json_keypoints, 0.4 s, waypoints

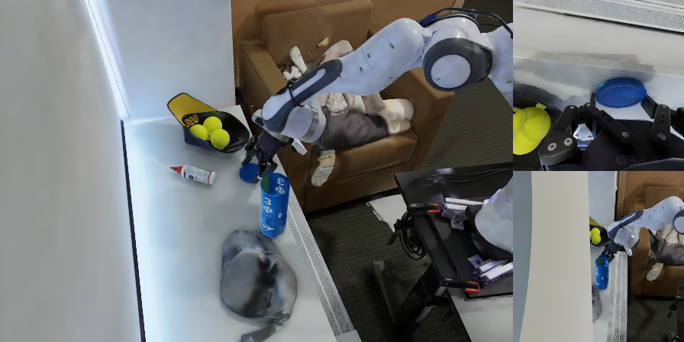R 667 -314 7, 52 16 -84, -29 96 0, 77. Camera 748 521 973, -8 -65 -75, -99 12 0
{"arm": {"points": [604.3, -333.2, 107.7, 680.6, -360.8, 6.9, 652.8, -267.9, 7.0]}}

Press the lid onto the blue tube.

{"arm": {"points": [598.6, -310.4, 218.5, 669.3, -318.9, 117.8, 653.1, -264.5, 117.8]}}
